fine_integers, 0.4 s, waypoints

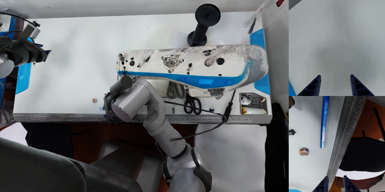R 202 78 92, -18 46 -87, -90 -42 -4, 22. L 403 417 109, 54 4 -84, -28 -93 -22, 40. Camera 208 -150 843, 13 12 -98, 26 -96 -8
20219,7796,9191,-23506,14749,5818,2157,40330,41690,10869,-28425,5059,-8169,4020

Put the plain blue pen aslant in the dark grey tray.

21112,8010,6655,-24616,17185,3486,2228,40351,41680,10890,-28427,5069,-8160,4030
